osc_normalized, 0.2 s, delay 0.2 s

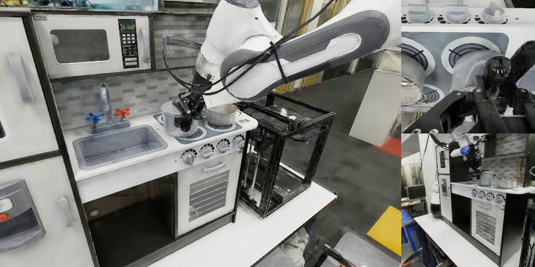R 621 113 625, 47 -6 -88, 14 99 1, 28. Camera 115 531 916, 65 -58 -48, -65 -76 4

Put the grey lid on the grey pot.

[-0.002, -0.003, -0.003, 0.000, 0.000, 0.000, 1.00]
